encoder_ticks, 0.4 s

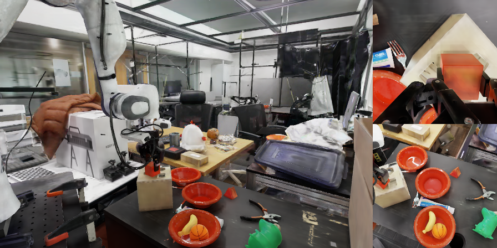R joints 18 32 -2 -134 3 167 -4, 481 140 176, 0 1 -100, -28 96 1, 46. Camera 153 -585 525, 56 80 -21, 82 -58 -2
2250,2407,2030,521,2079,3953,2006,46

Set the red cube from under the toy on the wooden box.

2250,2405,2030,519,2079,3953,2006,13
